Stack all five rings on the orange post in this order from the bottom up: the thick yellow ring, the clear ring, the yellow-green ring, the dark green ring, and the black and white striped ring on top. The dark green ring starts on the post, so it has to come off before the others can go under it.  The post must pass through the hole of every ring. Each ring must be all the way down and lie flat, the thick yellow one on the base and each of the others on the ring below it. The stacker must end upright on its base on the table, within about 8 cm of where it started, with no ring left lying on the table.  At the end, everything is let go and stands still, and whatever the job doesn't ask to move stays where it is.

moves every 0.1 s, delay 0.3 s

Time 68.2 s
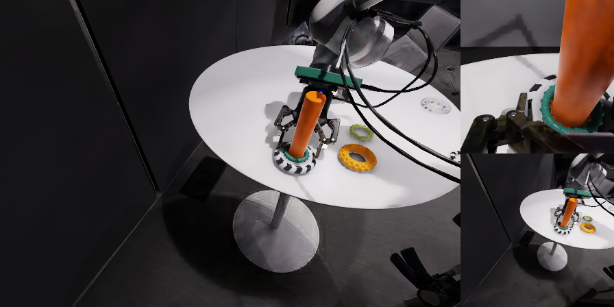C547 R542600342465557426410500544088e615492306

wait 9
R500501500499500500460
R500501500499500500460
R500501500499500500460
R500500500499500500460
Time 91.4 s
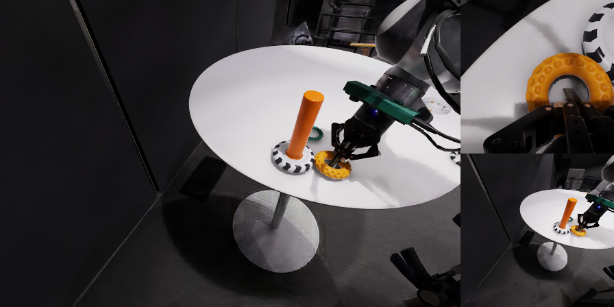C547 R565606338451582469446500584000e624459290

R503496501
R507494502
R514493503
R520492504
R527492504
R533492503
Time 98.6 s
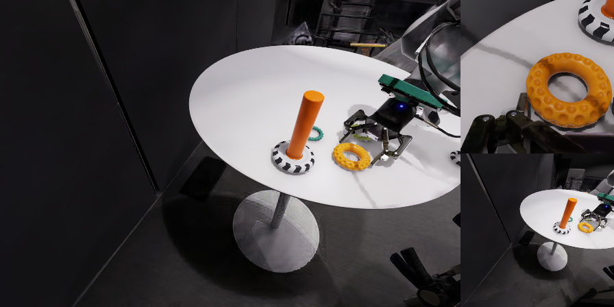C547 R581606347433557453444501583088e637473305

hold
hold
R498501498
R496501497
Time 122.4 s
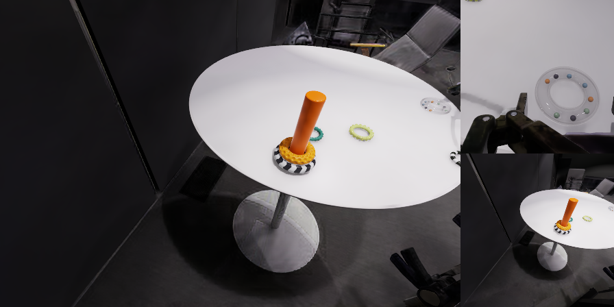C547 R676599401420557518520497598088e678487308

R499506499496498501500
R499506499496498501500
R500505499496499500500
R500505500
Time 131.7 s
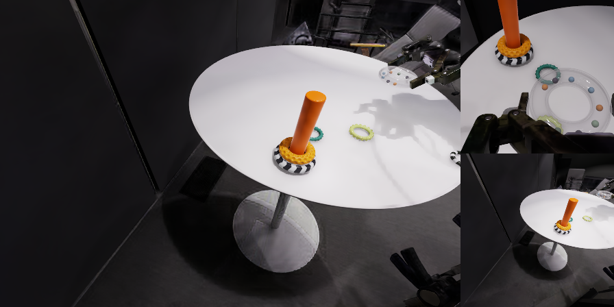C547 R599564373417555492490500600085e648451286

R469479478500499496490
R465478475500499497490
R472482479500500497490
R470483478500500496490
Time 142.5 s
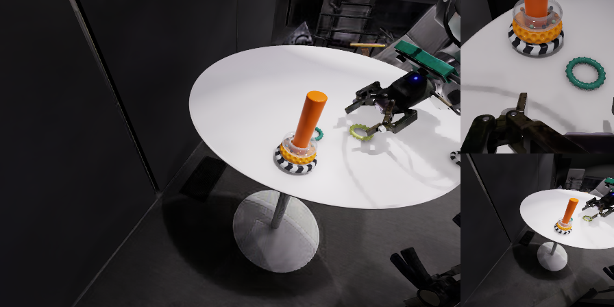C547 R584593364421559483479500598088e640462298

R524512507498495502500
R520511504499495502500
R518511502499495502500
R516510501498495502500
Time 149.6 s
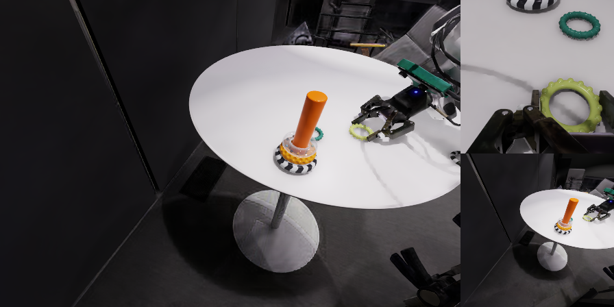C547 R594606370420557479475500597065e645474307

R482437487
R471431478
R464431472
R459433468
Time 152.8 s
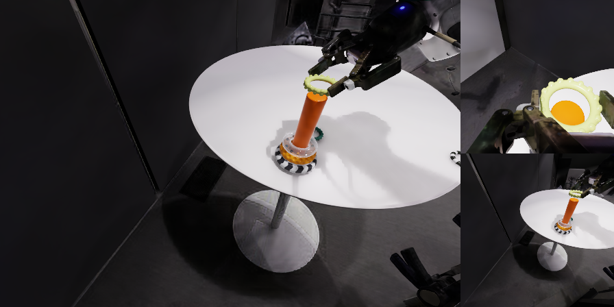C547 R542554344421557478474501597065e633443272

R501501502
hold
hold
hold
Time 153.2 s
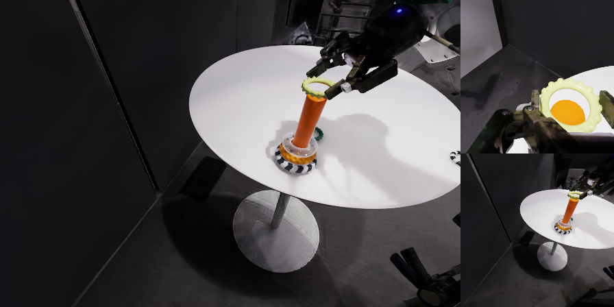C547 R542555344421558479475500597065e633443272

hold
hold
hold
R500501500
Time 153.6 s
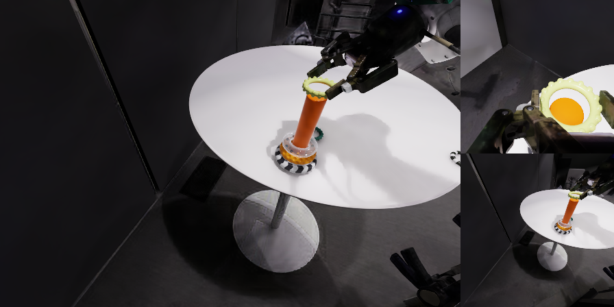C547 R542555345421558480475501597065e633444272

R501503500
R501507501
R501511501
R501516501
R500519501
R500530501
R500539502
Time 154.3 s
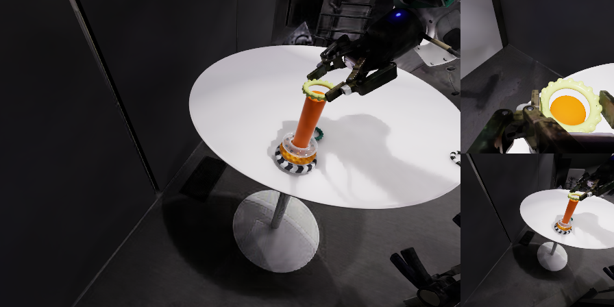C547 R542557344421558479476502597065e633444273

R499547502
R499550502
R498546504
R497533505
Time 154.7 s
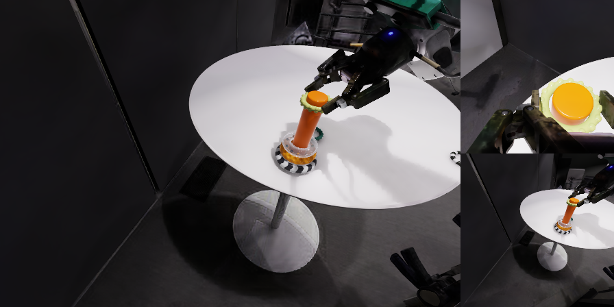C547 R543566344421557479476502597065e631447278

R496527506
R496522506
R497520505
R498518504
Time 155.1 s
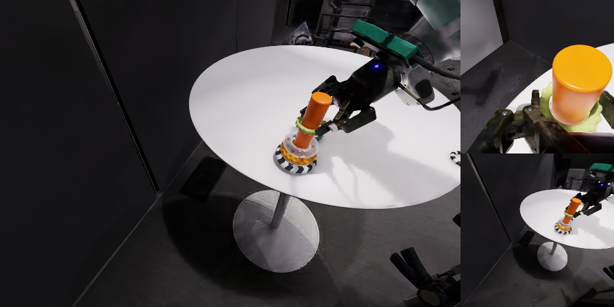C547 R543578343421557479476503597065e629452284

R498517504
R499515504
R499513504
R499512503
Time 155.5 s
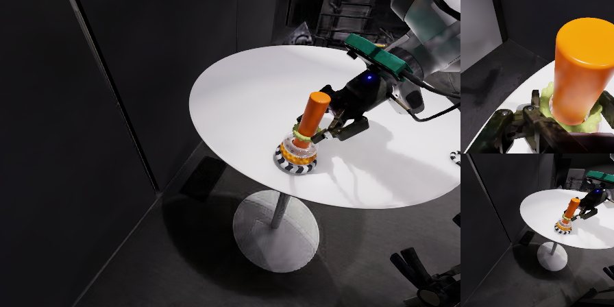C547 R543583344421557479476503597065e628455287

R499512503
R499511503
R499508503
R499506503
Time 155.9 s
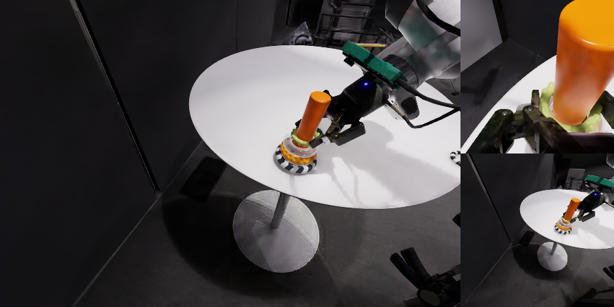C547 R543586344421557479476503597065e627457289

R499504503
R499503503
R500502503
R500502503
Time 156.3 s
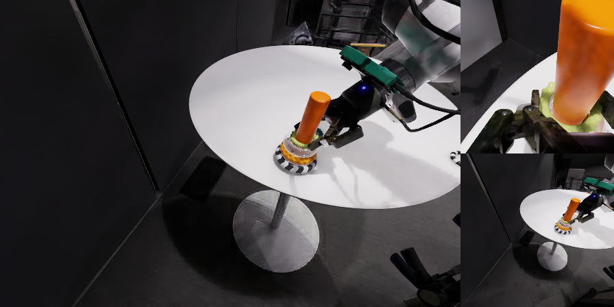C547 R542588344421557479476503597065e627458290

R500502502
R500502501
hold
hold
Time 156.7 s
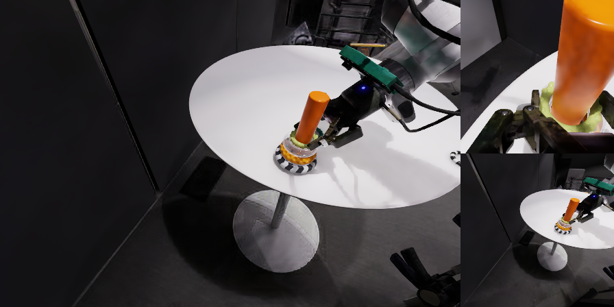C547 R542588344421557479475501597065e627458290

hold
hold
hold
R500500500500500500523
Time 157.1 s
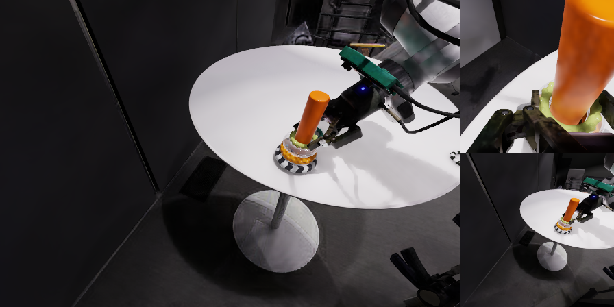C547 R542588345421557479475500597065e627459290

R500500500500500500523
R500499500500500500523
R500499500500500500516
R509493503500500500507
R518487506
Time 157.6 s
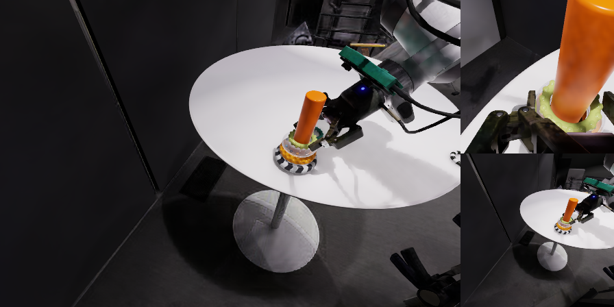C547 R542588345421557479475500597080e627459291

R529487513
R537486518
R538493523
R536501526498497502500
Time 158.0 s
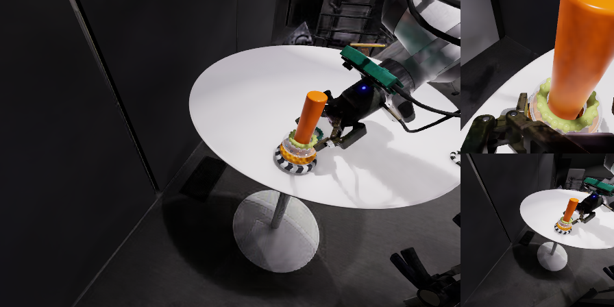C547 R545588347421558481477500597088e627459291

R531508526498497502500
R526517527497497501500
R521523526497496501500
R517524524497496501500
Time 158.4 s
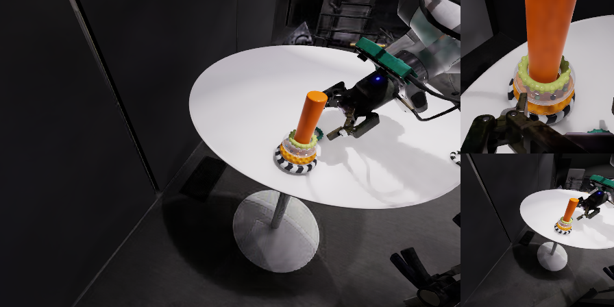C547 R555588356420558483478498598088e630460293

R514520519497496501500
R512516515497496501500
R510512512497496502500
R509509509497496502500
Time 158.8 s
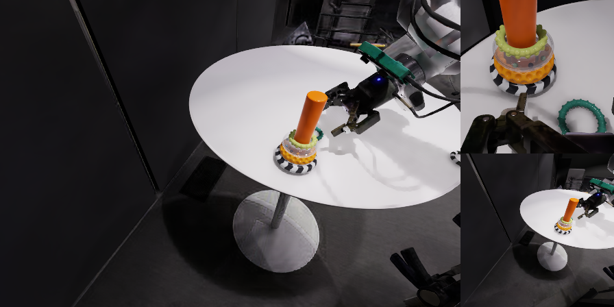C547 R561594365421558484479499598088e632465298

R509507507497496501500
R509505505497496501500
R509504503497496501500
R509503503497496501500
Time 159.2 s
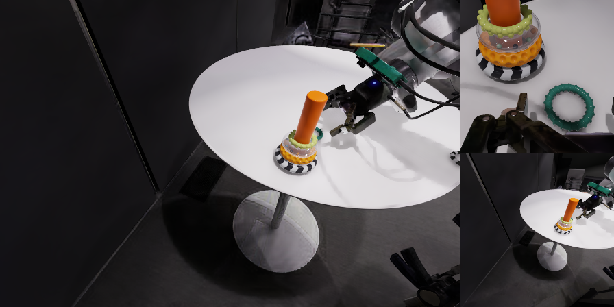C547 R563598369420558483479499598088e632470302

R509504502497496501500
R509503501497496501500
R507502498497497501500
R506500496497497500500
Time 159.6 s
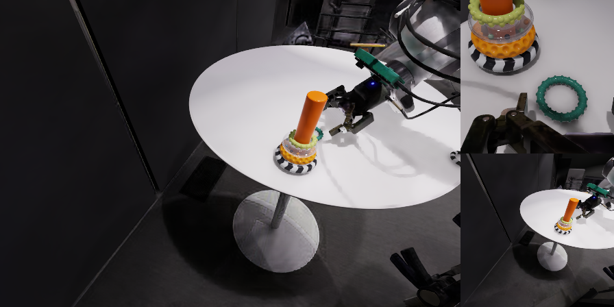C547 R564600372420558483478498598088e632473304

R506499495497497500500
R505498495497496500500
R506498495497496500500
R505498496497498500500
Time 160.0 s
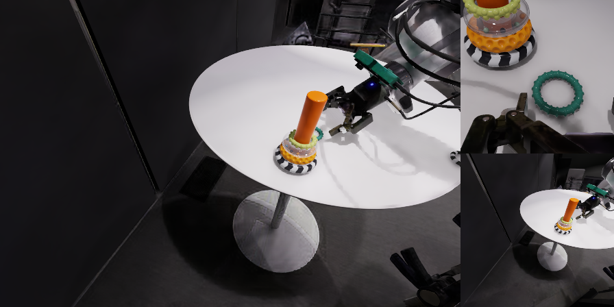C547 R564601373420558483478498598088e633474305

R504499497497499500500
R502499498
hold
hold
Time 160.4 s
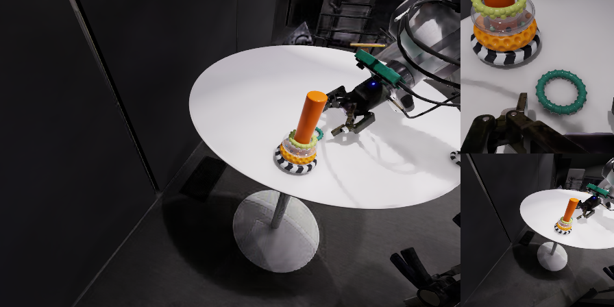C547 R566601372421557480475499597088e633474305

hold
hold
hold
R495506498
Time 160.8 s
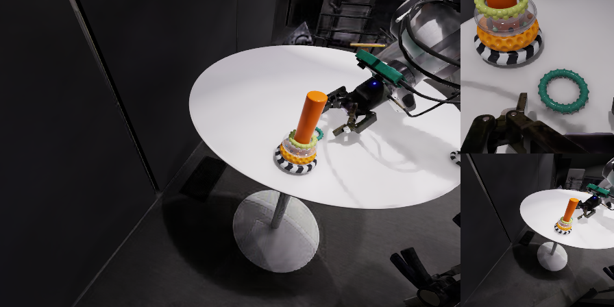C547 R566600371421557479475501597088e634475305

R491511497
R491511498
R488511498
R487509499
R486508500
R486507501
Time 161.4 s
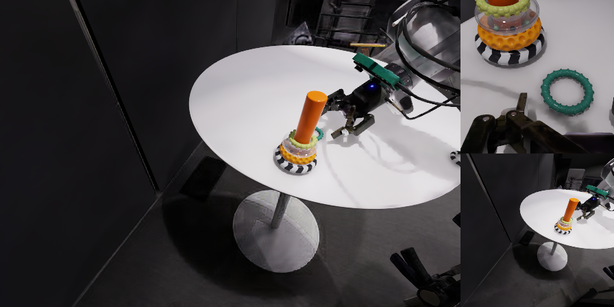C547 R564603370421557478474502597088e633476306

R489506503502503500500
R490506504502503500500
R489505505502504500500
R488505505502504500500
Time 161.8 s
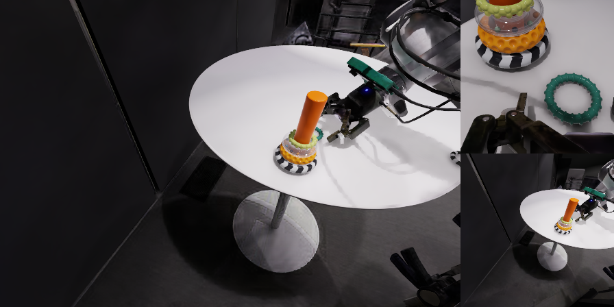C547 R561604368421556476472502596088e632477306

R488505505502504500500
R491504505502504500500
R493503506502504500500
R495503506502504500500
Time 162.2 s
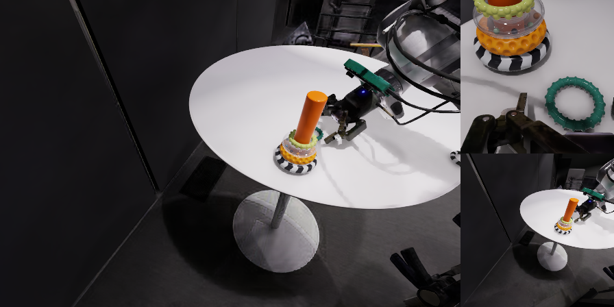C547 R560605368421556475472502596088e631478307

R495502507502504500500
R495502506502504500500
R496502505502503500500
R498502502
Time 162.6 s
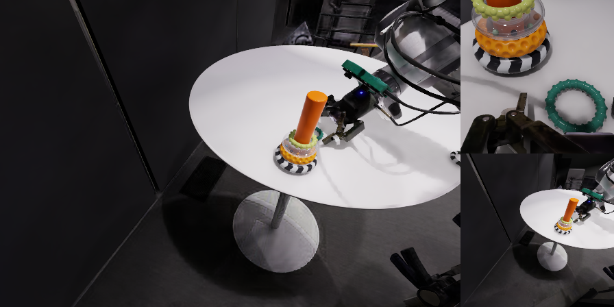C547 R559605368421556476473502596088e631478307

hold
hold
hold
hold
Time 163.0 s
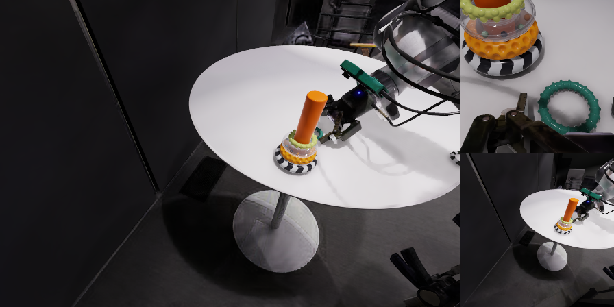C547 R558606369420557479476502597088e630479307

hold
hold
hold
hold
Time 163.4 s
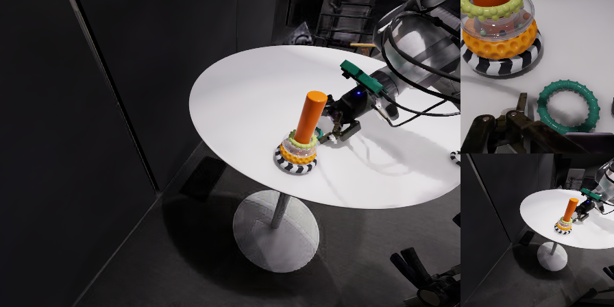C547 R558606370420557479475501597088e630479307

hold
hold
hold
hold
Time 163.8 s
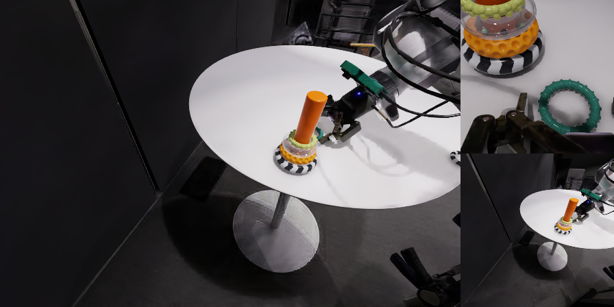C547 R558606369420557479475501597088e630479307

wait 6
R500498500500500500460
R500498500500500500460
R500498500500500500460
R500498500500500500460
R500498500500500499460
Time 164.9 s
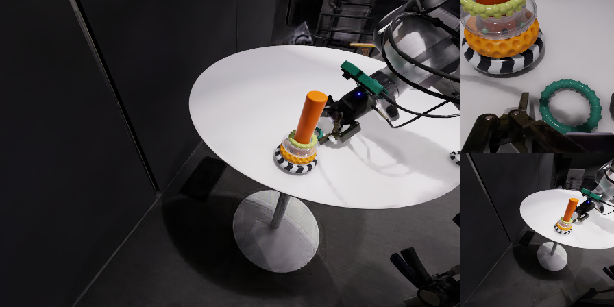C547 R558606369420557479475501597075e630479307

R501499499500500499460
R500485499500500499460
R500471499
R499449498
